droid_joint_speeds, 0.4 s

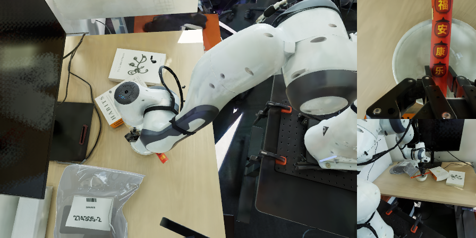R joints 12 46 -1 -97 2 144 45, 652 128 63, -2 1 -100, 60 80 0, 26. Camera 451 376 950, 10 -37 -93, -97 -25 0

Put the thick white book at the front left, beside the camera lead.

[-0.02, -0.40, -0.01, -0.27, -0.02, -0.15, -0.02, 0.19]
